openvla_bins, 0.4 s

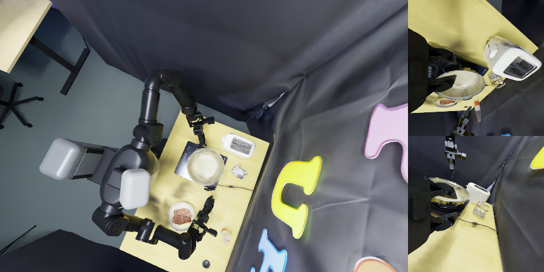R 61 439 1212, 48 -68 56, 24 71 66, 43. L 0 53 1285, 29 73 62, -7 66 -75, 35. Camera 1446, 0 -15 -99

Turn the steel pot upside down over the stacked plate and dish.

104 123 147 131 98 125 104 109 119 130 104 130 104 98
